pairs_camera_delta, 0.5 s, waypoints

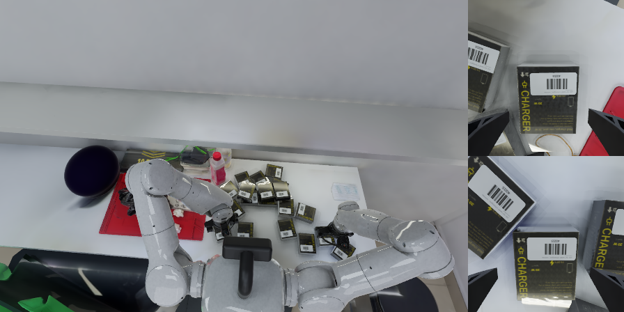R 434 358 1152, -1 55 84, -100 3 -3, 90. L -56 325 1159, -1 54 84, -95 25 -17, 88. Camera 1226, 1 -55 -84

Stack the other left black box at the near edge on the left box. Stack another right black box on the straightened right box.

R: position x=-1 y=+21 z=+14 rotation rx=-0.2 ry=-0.2 rz=+0.0 grip=-1 | L: position x=-1 y=+17 z=+23 rotation rx=-0.2 ry=+0.0 rz=+0.3 grip=+1
